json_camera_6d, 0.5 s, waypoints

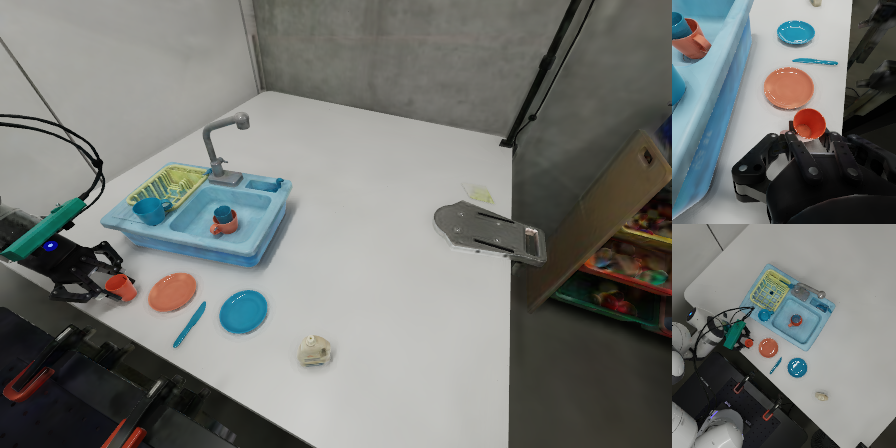R -459 139 606, 66 60 45, -16 70 -69, 38. Camera 563, 1 -71 -71
{"arm": {"position": [-0.459, 0.139, 0.606], "rotation": [0.732, -0.389, -0.559, -0.157, 0.702, -0.694], "gripper": 0.038}}

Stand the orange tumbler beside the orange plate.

{"arm": {"position": [-0.463, 0.142, 0.604], "rotation": [0.731, -0.396, -0.556, -0.151, 0.701, -0.697], "gripper": 0.000}}
